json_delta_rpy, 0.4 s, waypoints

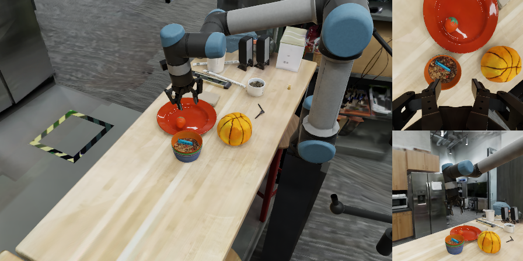R 431 191 232, -10 -13 -99, -66 -74 16, 49. Camera -32 1098 1051, 31 -66 -68, -90 -43 0

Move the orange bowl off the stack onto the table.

{"arm": {"position": {"x": 44.9, "y": 88.4, "z": -63.3}, "rotation": {"roll": -3.4, "pitch": 3.8, "yaw": -0.1}, "grip": 0.30}}
